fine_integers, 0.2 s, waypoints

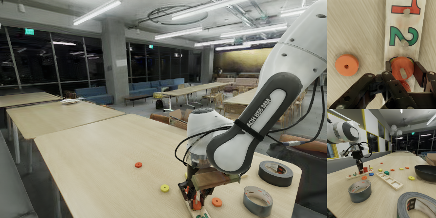R 445 149 30, 0 1 -100, 49 87 1, 35. Camera 195 557 500, 69 -68 -25, -71 -71 -2
44504,14890,2985,-7898,-30336,-138,3546

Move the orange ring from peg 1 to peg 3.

44332,14724,2259,-7892,-30398,-54,39
